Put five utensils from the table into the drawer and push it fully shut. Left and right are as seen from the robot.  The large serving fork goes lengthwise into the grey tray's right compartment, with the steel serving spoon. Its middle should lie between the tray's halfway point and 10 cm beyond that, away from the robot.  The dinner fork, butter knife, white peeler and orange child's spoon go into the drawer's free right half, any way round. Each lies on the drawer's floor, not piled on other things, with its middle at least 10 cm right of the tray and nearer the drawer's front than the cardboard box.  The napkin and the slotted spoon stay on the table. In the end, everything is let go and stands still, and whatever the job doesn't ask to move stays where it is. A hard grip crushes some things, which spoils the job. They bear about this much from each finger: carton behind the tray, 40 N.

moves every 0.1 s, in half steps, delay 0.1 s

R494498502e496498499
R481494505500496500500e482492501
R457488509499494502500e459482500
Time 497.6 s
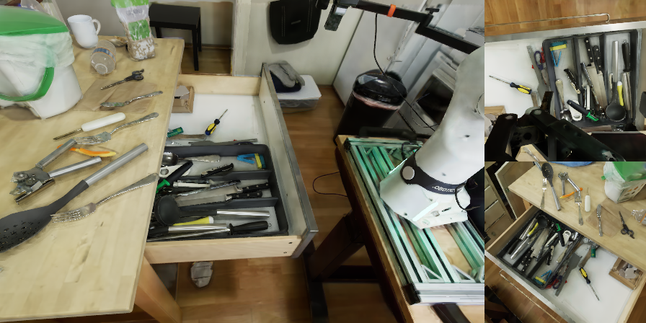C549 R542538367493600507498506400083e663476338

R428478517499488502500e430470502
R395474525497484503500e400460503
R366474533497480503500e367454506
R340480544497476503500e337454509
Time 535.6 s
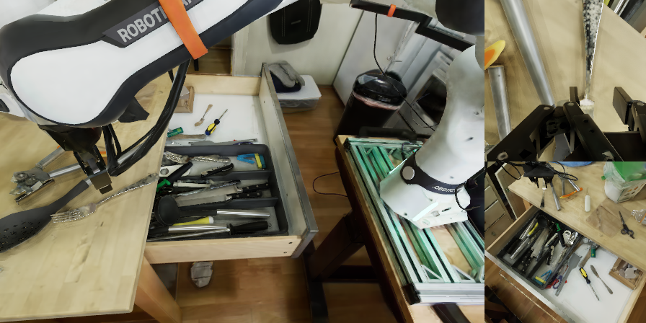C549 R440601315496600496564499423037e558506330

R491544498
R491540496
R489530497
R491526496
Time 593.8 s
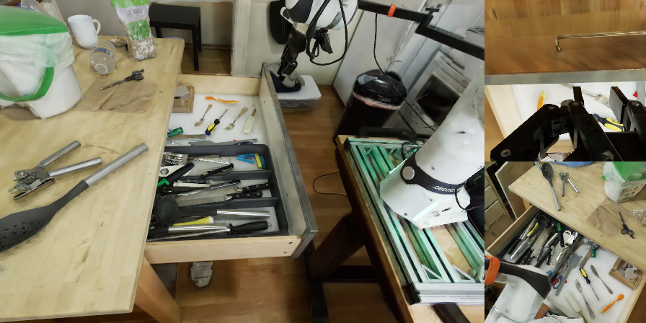C549 R545610448477597508500508400030e602475364

R576536449494494500500
R567542456494496500500
R554556463496496499500
R542566471496496499500
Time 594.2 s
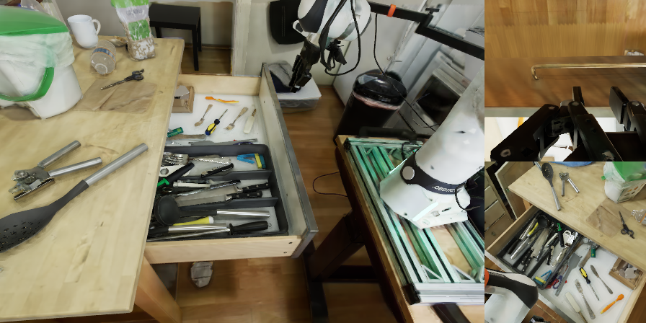C549 R556617440478598503505504400030e605474363

R533574477496496499500
R523588486495496497500
R515594494497496497500
R508594500497496497500
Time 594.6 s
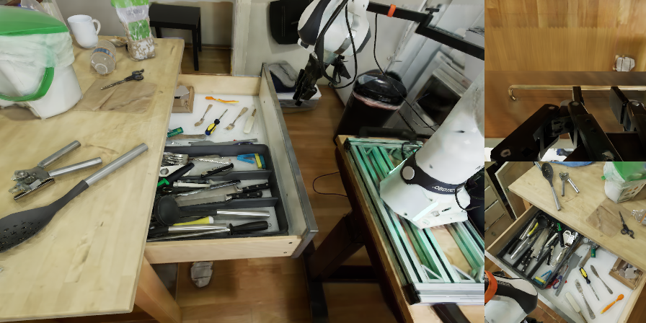C549 R561627434478597500508502400030e602477366

R503572510
R494562518
R490550523
R488546524
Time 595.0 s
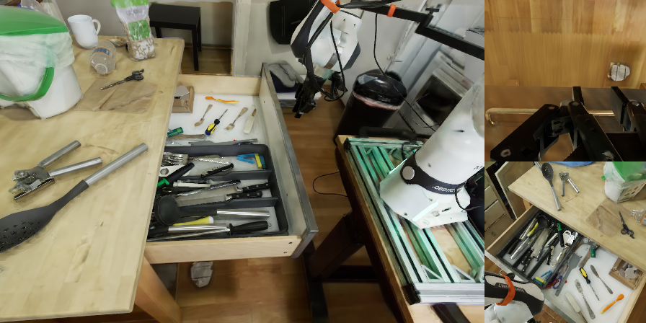C549 R563638432479598498511500401030e595482372

R489540521
R491536521
R493530520
R493528520
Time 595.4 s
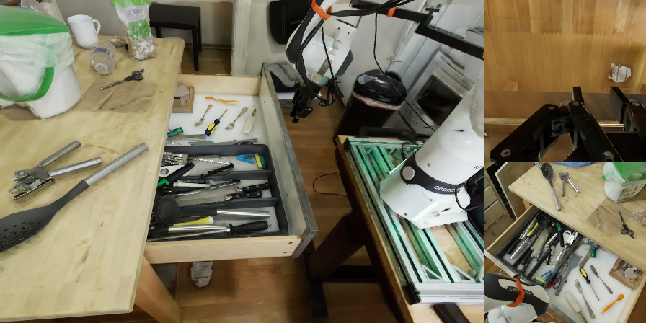C549 R562644432479598498511500401030e592485376

R493526520
R491524521500504500500
R493522520
R493516520
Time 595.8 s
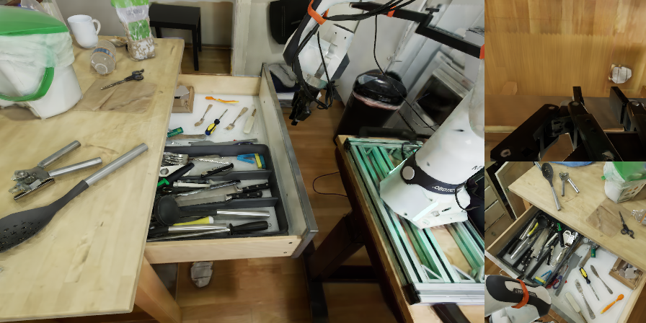C549 R561647432479598498511500401030e591487378

R493512520
R495508520
R495506520
R495504520
